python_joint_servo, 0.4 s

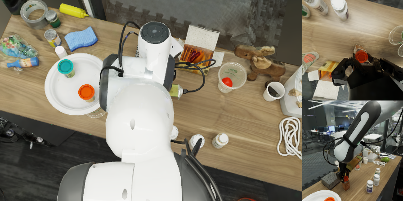R joints 21 39 -8 -106 7 145 -2, 621 149 92, 0 0 -100, -17 99 0, 46. Camera 259 62 1082, 28 8 -96, 26 -97 0
arm.servo_j([0.368, 0.678, -0.139, -1.859, 0.131, 2.533, -0.040])
arm.gripper.move(0.046)

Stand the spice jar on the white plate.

arm.servo_j([0.368, 0.678, -0.139, -1.860, 0.131, 2.533, -0.040])
arm.gripper.move(0.007)
